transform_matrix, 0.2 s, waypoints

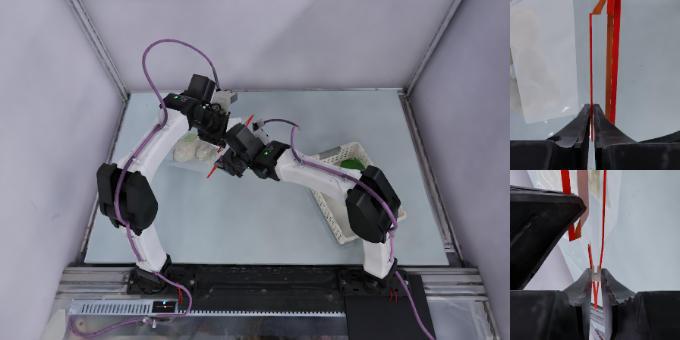R 310 137 172, 54 49 -68, -33 -62 -71, 9. L 376 131 181, 35 -38 -86, -48 -86 18, 2. Camera -171 9 958, 50 3 -86, 1 -100 -3
right matrix: 0.774 -0.333 0.539 0.310 -0.610 -0.620 0.493 0.137 0.169 -0.710 -0.683 0.172; gripper: 0.009
left matrix: 0.807 -0.478 0.347 0.376 -0.347 -0.859 -0.378 0.131 0.479 0.184 -0.859 0.181; gripper: 0.002

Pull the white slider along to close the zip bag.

right matrix: 0.787 -0.336 0.518 0.316 -0.600 -0.614 0.513 0.137 0.146 -0.714 -0.685 0.173; gripper: 0.000
left matrix: 0.808 -0.481 0.339 0.375 -0.352 -0.857 -0.377 0.131 0.472 0.185 -0.862 0.183; gripper: 0.000
